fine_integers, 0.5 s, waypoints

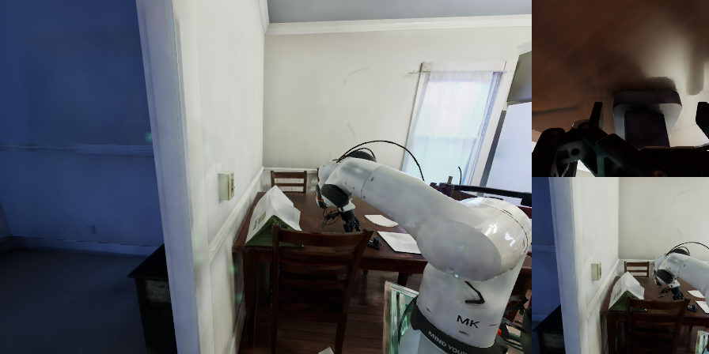R 601 233 10, -11 -49 -87, 98 -21 0, 88. Camera -464 152 570, 80 55 -22, 57 -82 2
60084,23306,1012,21394,17381,-5775,8790

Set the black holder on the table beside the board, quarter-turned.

60904,27559,8879,21347,17332,-5705,8791
